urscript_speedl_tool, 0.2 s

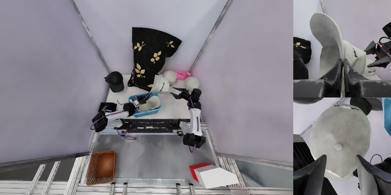R 226 631 423, -65 25 72, -31 78 -55, 49. L 8 561 353, 69 -65 30, 58 26 -77, 3. Camera 955, -2 87 49, 100 3 0

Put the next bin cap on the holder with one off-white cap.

speedl(in_tool([-0.013, -0.007, 0.023, -0.06, -0.05, -0.03]), a=5) # right
rq_move(103) # right
speedl(in_tool([-0.004, 0.002, -0.003, 0.00, 0.00, 0.00]), a=5) # left
rq_move(255) # left
